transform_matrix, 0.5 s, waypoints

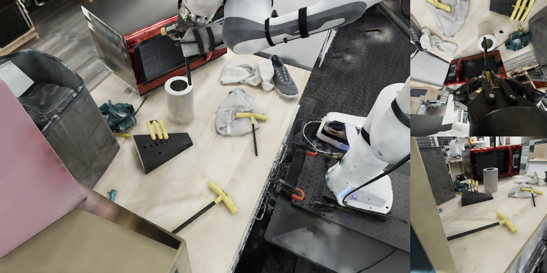R 613 25 361, 44 -40 -81, 67 74 1, 15. Camera 246 659 824, 26 -56 -79, -90 -43 0
matrix: -0.593 0.674 0.440 0.613 0.546 0.738 -0.396 0.025 -0.592 0.006 -0.806 0.361; gripper: 0.015

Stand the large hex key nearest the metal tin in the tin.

matrix: -0.543 0.665 0.513 0.645 0.487 0.747 -0.453 0.020 -0.684 0.004 -0.729 0.370; gripper: 0.000
